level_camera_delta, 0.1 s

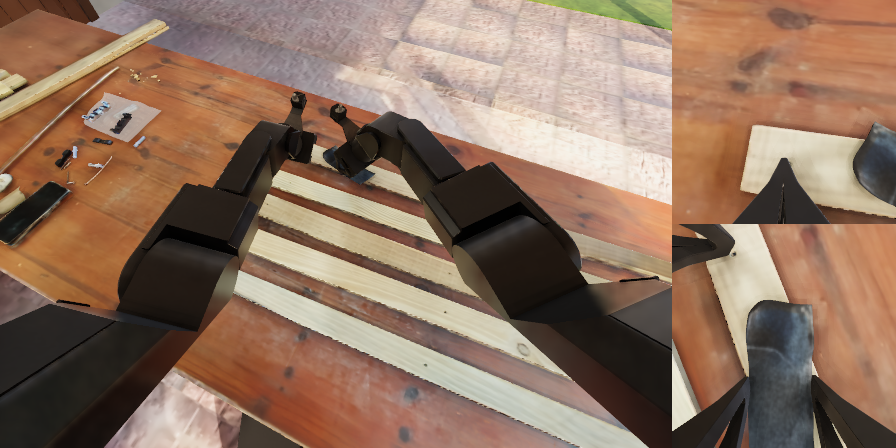R 28 539 480, -36 86 35, 72 1 70, 46. L -80 540 527, 20 77 61, 95 0 -31, 0. Base. Camera 562, 0 87 50, 100 0 0

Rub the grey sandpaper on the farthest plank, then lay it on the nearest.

R514501494499499499494 L499510494498500500500 B500500500
